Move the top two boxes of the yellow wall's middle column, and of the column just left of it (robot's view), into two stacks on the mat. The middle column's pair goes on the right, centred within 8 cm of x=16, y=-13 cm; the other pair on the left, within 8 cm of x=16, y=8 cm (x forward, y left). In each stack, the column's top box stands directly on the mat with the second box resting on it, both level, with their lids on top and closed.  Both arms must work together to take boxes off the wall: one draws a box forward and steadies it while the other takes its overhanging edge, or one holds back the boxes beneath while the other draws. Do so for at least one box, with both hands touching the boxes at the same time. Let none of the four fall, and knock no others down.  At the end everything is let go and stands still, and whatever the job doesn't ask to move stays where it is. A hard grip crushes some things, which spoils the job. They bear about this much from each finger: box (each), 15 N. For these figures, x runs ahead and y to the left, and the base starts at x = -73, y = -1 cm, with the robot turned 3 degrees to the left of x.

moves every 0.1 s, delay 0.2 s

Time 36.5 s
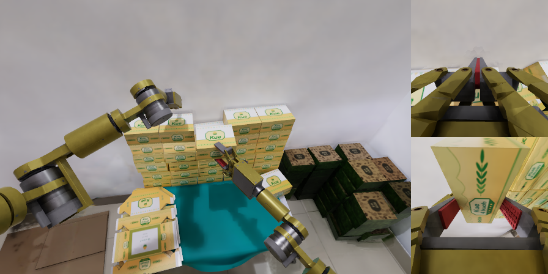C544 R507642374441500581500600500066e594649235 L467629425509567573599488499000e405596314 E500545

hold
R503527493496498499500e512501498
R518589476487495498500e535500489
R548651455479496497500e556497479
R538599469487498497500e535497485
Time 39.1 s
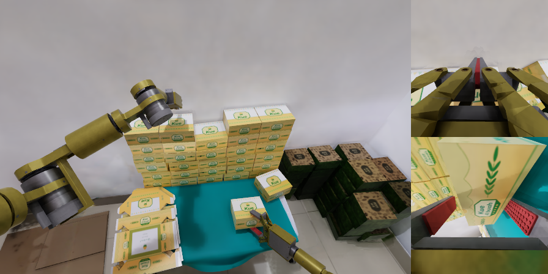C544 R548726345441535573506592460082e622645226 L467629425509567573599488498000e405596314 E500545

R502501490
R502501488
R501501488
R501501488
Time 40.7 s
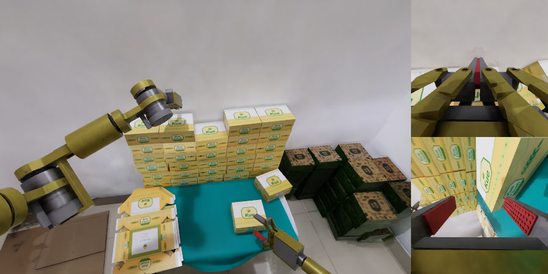C544 R548714336441535573505592460082e626641213 L467629425509567573599488498000e405596314 E500545

R500488497
R500494499
hold
hold
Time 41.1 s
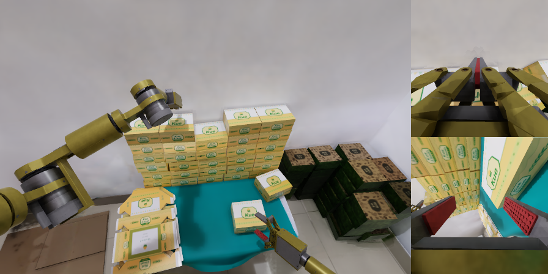C544 R549709335441535573505592461082e628640210 L467629425509567573599488498000e405596314 E500545

hold
R496499505e497503503
R485496521500501502500e489509515
R469490540500501504500e480515532
R453479557499500504500e471518547
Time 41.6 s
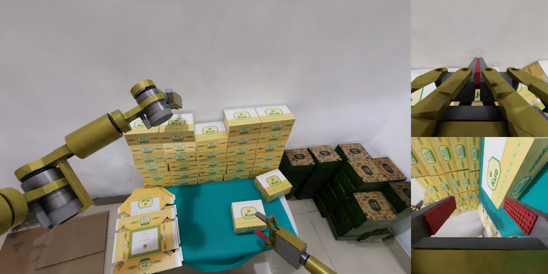C544 R548709337441535573505592460082e627641213 L467629425509567573599488498000e405596314 E500545

R439466568500499505500e464517560
R427452572502497505500e459511570
R417437571502496504500e456502577
R413424564502494503500e453492577
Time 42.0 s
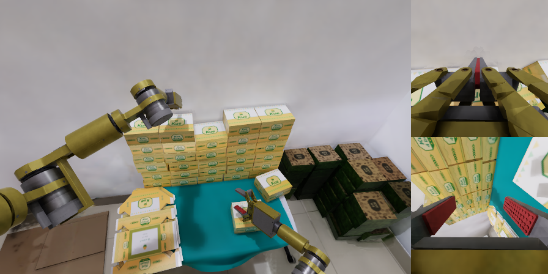C544 R525699362439532572499591459082e614646234 L467629425509567573599488499000e405596314 E500545

R415418553504492502500e455483574
R422418539504493501500e460476565
R435427527504494499500e466474553
R452442517504495499500e475477539
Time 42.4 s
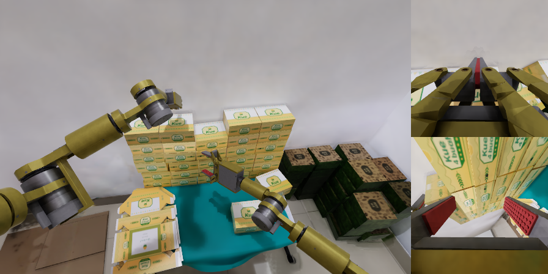C544 R490668387432528567500592461082e596643265 L467629425509567573599488499000e405596314 E500545

R472465508503497499500e486485522
R490487502e494495508
R498498500
hold
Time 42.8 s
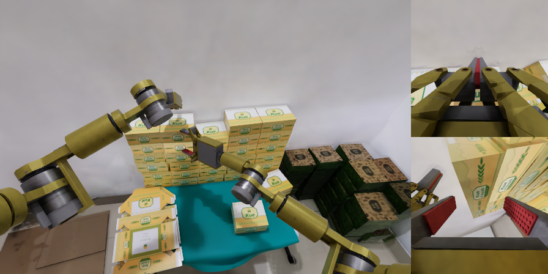C544 R472648394428526565503594466082e586635280 L467629425509567573599488499000e405596314 E500545

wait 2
R499502506 L500502500500502499500
R497503511 L501503499500504498500
R496503513 L500503499500504498500
R498503509e502493511 L500502499
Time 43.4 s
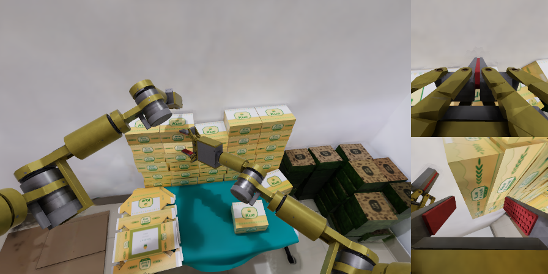C544 R472649395428527564504594465082e586634281 L468629425511567573599487496000e404597313 E500545

R498502508e503493511 L500502499501502499500
R497504510500499500500 L501502499501504499500
R497503510 L501503499500504499500
R498503509 L500502500500503498500
